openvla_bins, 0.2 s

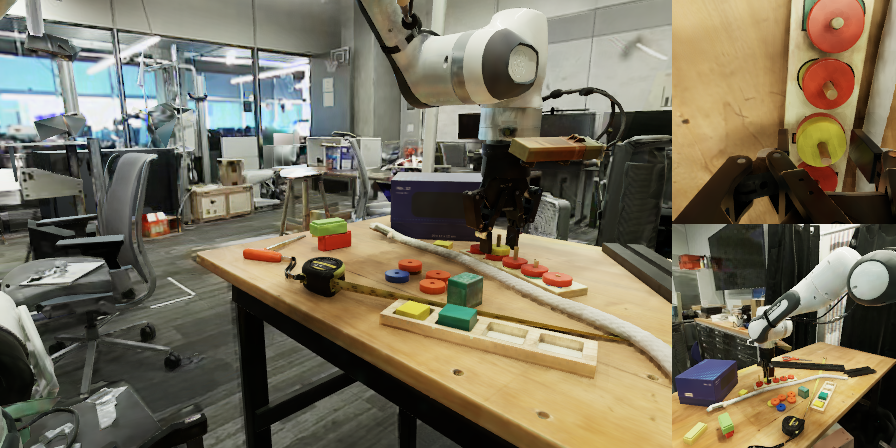R 266 35 694, 2 97 23, -93 10 -35, 45. Camera 220, -1 -98 -21

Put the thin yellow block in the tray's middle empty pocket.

128 128 128 128 128 128 140
